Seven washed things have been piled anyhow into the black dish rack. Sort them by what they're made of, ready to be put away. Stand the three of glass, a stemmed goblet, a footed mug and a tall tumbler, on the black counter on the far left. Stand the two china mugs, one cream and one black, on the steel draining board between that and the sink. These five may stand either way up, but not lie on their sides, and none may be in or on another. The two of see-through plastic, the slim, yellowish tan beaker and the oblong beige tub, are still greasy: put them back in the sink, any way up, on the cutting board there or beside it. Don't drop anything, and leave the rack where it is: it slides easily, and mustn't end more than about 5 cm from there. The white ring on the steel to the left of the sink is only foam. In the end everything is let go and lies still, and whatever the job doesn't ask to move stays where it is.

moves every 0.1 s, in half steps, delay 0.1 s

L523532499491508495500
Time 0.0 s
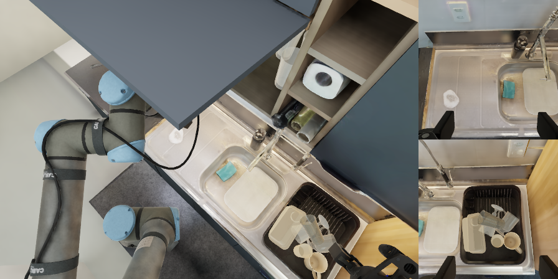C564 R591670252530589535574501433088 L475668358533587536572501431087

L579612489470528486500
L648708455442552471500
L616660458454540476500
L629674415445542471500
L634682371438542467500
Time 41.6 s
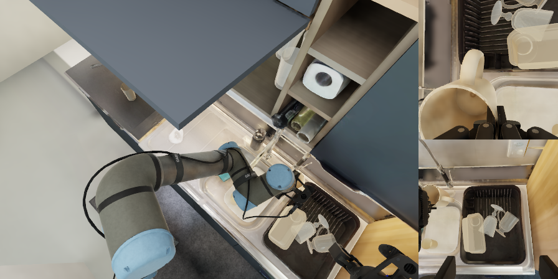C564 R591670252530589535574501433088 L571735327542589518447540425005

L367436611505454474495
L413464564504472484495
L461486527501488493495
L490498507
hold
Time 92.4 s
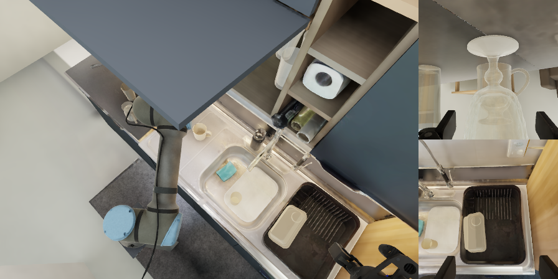C564 R591670252530589535574501433088 L408799458410539479522498402085

L506498500
L504498501
hold
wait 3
L506496497
L515490490497500494500
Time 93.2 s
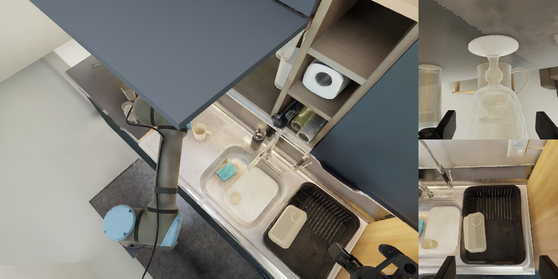C564 R591670252530589535574501433088 L409799458410539479522498402085

L530478479495502487500
L547462467494504480500
L564450455492506473500
L577444443492508468500
L590438430490512461500
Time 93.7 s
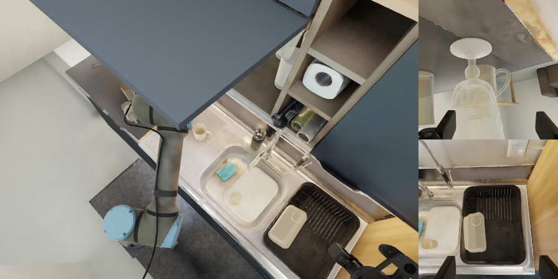C564 R591670252530589535574501433088 L420791449417552479518489402085

L602436417491518456500
L611432404491524451500
L618434391491530448500
L623432380492538446500
L628436368494544445500
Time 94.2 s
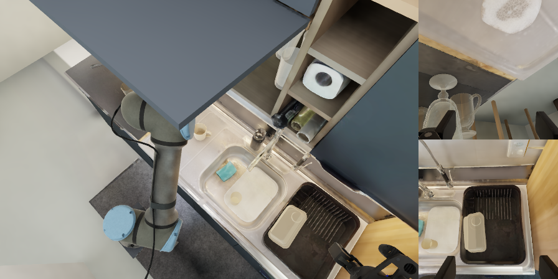C564 R591670252530589535574501433088 L443779429437577487495479402085

L629438358497550445500
L626442350499554445500
L620444342502560448500
L613448338505562450500
L606454336510564454500
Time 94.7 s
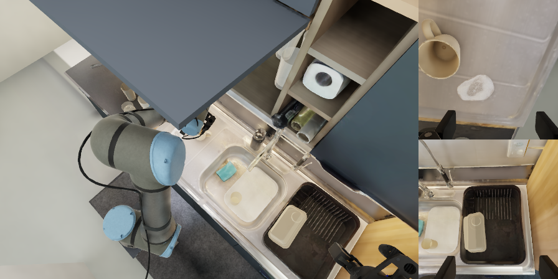C564 R591670252530589535574501433088 L475765391478597506443493418085

L595458340513562457500
L584464346514560461500
L571470353516558465500
L560476365517552470500
L547480382516546474500
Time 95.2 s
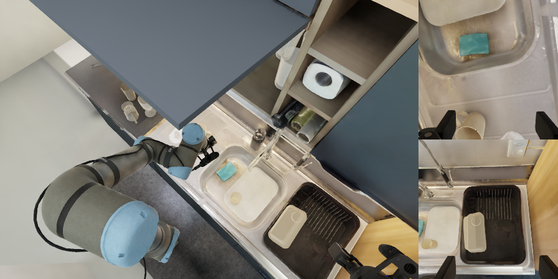C564 R591670252530589535574501433088 L492758359512598518416519450085

L535484404513536480500
L523490428511528485500
L514494456505516491500
L505498480503508497500
L503498494
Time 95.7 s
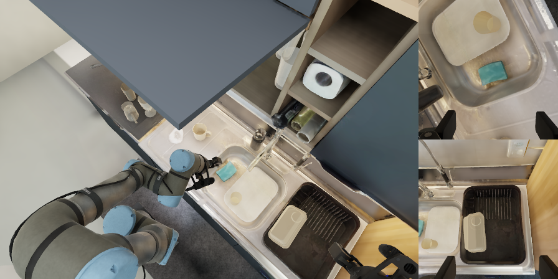C564 R591670252530589535574501433088 L499755341529593521410534473085

hold
hold
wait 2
L507498501
L528498502500510503500
L565500501499522507500
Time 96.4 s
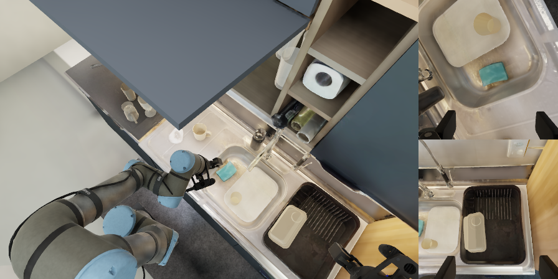C564 R591670252530589535574501433088 L501755341529593521409534475085

L602504494499534513500
L639512480499542516500
L668524460502550518500
L693542431504556520500
L704558398505558521500
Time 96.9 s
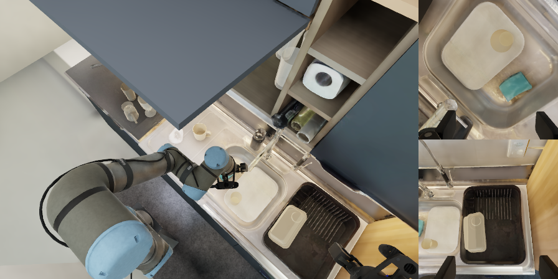C564 R591670252530589535574501433088 L533758335523596512403522508085

L706574364506558520500
L695586337509558519500
L673594317511556518500
L642594312510550515500
L606588325509542511500
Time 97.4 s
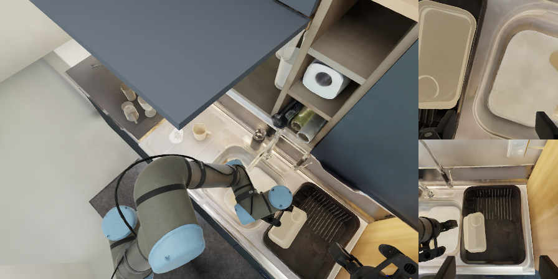C564 R591670252530589535574501433088 L573775302514598511412508548085

L571572359507532510500
L539546408504520507500
L516520460502508504500
L503506491
hold
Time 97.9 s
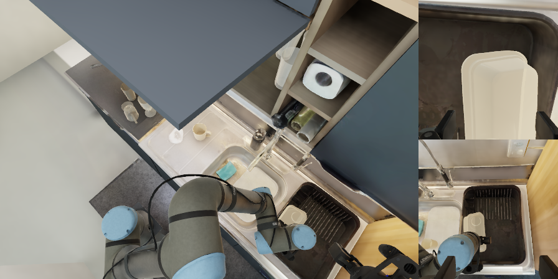C564 R591670252530589535574501433088 L586786278511599512423501563085

hold
hold
L497514500
L497526500
L497534500497502500500
L497534500
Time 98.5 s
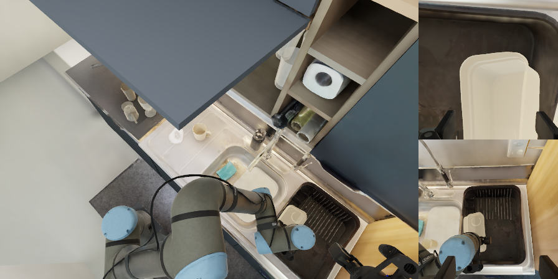C564 R591670252530589535574501433088 L586790278511599512423501564085

L496532499
L496526499499502501500
L496520499
L499514499
L500510500
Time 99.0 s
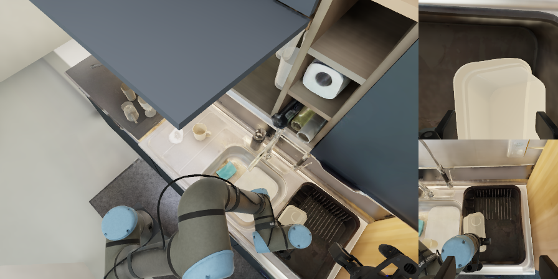C564 R591670252530589535574501433088 L586796278511599511424501565085

L503506497
L507502493
L512500484
L513500477
L515502473
